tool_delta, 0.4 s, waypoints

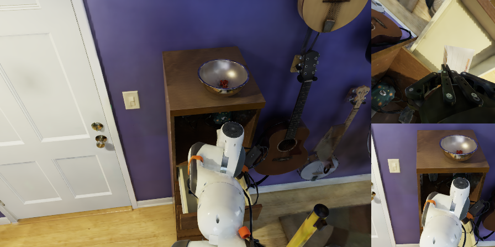R 167 972 691, 4 97 26, -65 22 -73, 2. Camera 1278, 0 71 70, 100 0 0

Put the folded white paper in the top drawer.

R530481614528521548498
